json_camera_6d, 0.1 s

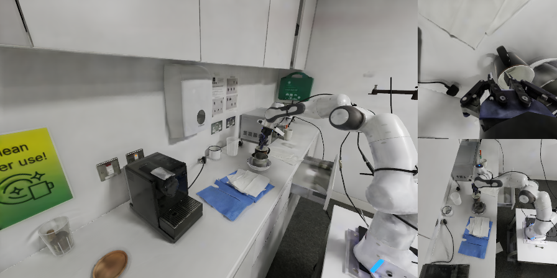R 386 63 1251, -26 90 34, -6 33 -94, 36. Camera 590, -1 -93 -36
{"arm": {"position": [0.386, 0.063, 1.251], "rotation": [0.963, 0.267, 0.029, -0.064, 0.332, -0.941], "gripper": 0.036}}

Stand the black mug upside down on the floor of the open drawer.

{"arm": {"position": [0.387, 0.065, 1.254], "rotation": [0.967, 0.254, 0.022, -0.073, 0.358, -0.931], "gripper": 0.036}}
